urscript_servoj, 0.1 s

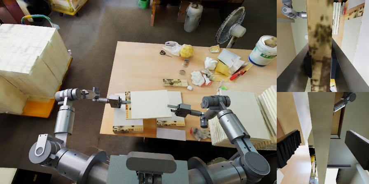R joints -16 81 -91 -75 -73 86 89, 509 -178 216, 14 99 0, 0 0 100, 66. L joints -2 64 87 -62 104 85 -121, 531 158 213, -3 -100 0, -1 0 -100, 14. Camera -85 42 1425, 52 3 -85, 7 -100 1
servoj([-0.2778, 1.4122, -1.5944, -1.3125, -1.2772, 1.5095, 1.5602]) # right
rq_move(81) # right
servoj([-0.0295, 1.1254, 1.5101, -1.0842, 1.8237, 1.4814, -2.1038]) # left
rq_move(218) # left

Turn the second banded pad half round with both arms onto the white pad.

servoj([-0.2984, 1.4372, -1.6178, -1.2084, -1.3237, 1.5065, 1.6434]) # right
rq_move(117) # right
servoj([-0.0305, 1.1199, 1.5122, -1.0890, 1.8268, 1.4862, -2.0973]) # left
rq_move(255) # left
